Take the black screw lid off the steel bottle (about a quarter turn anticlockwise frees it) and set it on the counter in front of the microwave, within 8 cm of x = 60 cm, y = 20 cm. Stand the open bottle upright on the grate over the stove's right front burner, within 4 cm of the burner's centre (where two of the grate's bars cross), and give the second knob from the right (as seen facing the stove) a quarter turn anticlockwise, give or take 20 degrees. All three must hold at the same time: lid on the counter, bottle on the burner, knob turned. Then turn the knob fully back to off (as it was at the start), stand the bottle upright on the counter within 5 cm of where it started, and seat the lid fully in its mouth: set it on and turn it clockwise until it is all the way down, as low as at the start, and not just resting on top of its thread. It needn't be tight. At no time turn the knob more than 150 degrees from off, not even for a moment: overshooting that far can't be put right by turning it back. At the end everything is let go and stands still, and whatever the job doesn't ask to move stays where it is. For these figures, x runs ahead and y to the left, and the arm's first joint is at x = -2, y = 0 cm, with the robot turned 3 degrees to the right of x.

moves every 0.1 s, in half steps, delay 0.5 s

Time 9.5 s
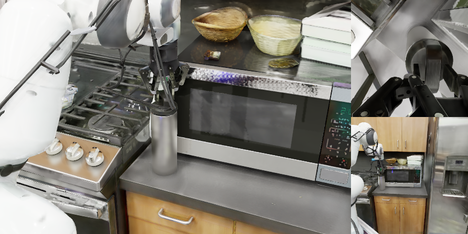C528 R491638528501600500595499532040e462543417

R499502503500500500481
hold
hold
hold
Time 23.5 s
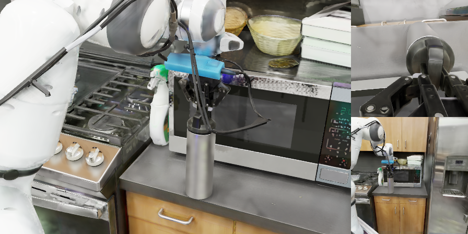C528 R518638506498600500411499546019e472537400

hold
R501496502502500499490
R501488504503500497490
R496480508505508496490
R494474513507516495490
R489474517506532494490
R483476519506544494490
R480482520504552492490
R476484521504554492490
R478486521502556493490
R483488519502558493490
R487486517501558491490
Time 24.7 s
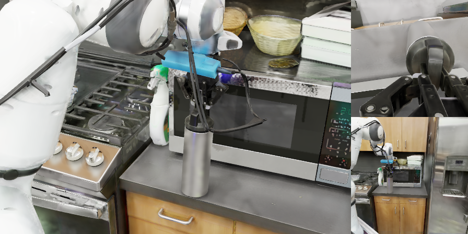C528 R517637507498600501415497552019e471536400

R488484519501558491490
R488482521501558491490
R487482522501558491490
R489482523501558491490
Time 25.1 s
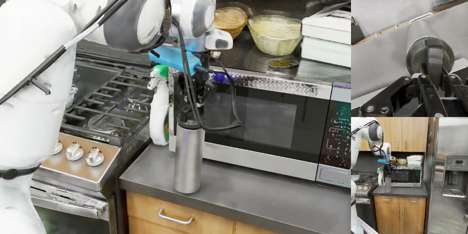C528 R512637510498600502431498572019e470536401

R490480525502556493490
R490480525502556493490
R490480525502556493490
R488484526500558494490
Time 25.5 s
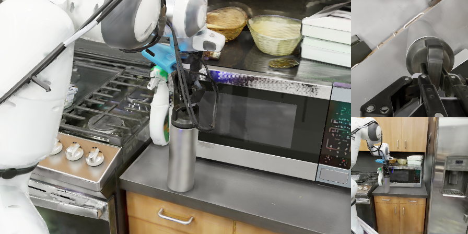C528 R508638511499600501453499588019e468536403

R489486523500556494490
R495486521500542494490
R502494518501526496490
R508498516501514496490
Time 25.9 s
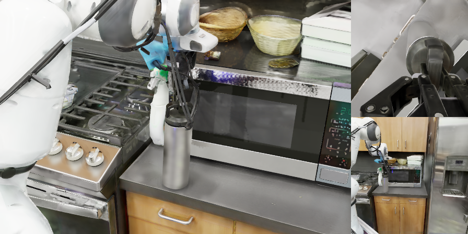C528 R504638513500600501479499598019e466536404

R510504516501510496490
R508506516501508496490
R506510517501506496490
R506516517501506496490
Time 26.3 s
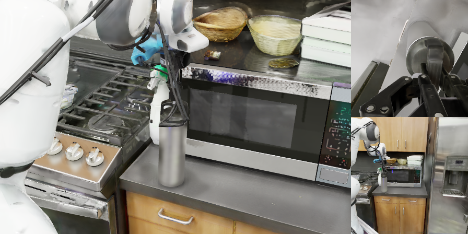C528 R500637515501600500502500600019e465536406

R508514516501506496490
R511512517502506495490
R510512516502506495490
R510512516502506495490
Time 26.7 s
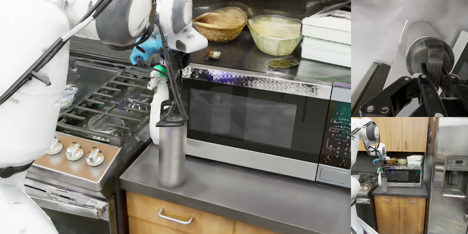C528 R500638515501600500504500600019e465536406

R510512516502506495490
R510512516502506495490
R510512516501504496490
R508510512
R508510510
R509510507
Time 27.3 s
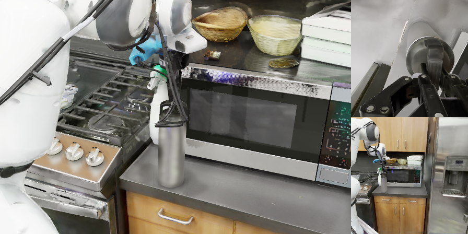C528 R500638515501600500505500600019e465537406

R508510506
R506510504
R503510501
R500510500
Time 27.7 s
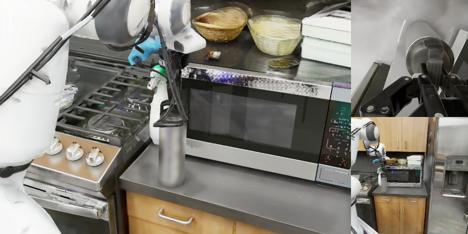C528 R500638516502600500507499600019e464537407

R499510498
R499510498
R495510498
R492510494499500504490
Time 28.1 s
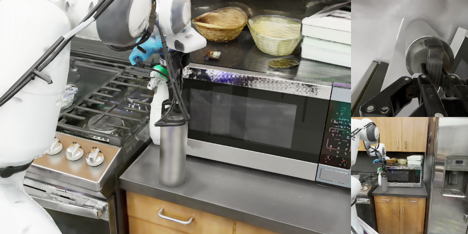C528 R501638517504600501507499600019e465537407

R489510493
R485510493500500506490
R482510492499500509490
R477510489499500509490
R477510489499500509490
R477510489499500509490
R477510489499500509490
R477510489499500509490
R477510489499500509490
R477510489499500509490
R477510489499500509490
R477510489499500509490
R476508492499500509514
R474506492499502509511
R474504492499502509523
R472500493499500509518
R475490494501500508511
R476486494503500508500
